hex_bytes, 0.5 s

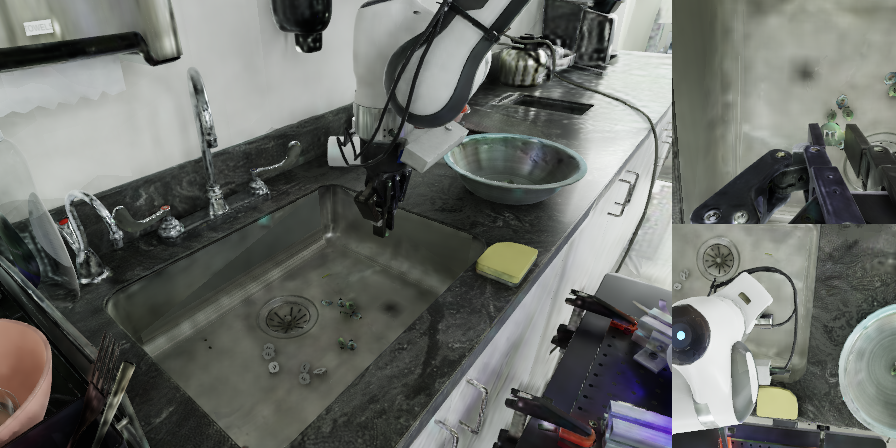R 69 386 627, 2 100 1, -61 2 -79, 20. Camera 572, -2 52 86, 100 3 0

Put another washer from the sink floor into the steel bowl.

9044965F280A808784FFF
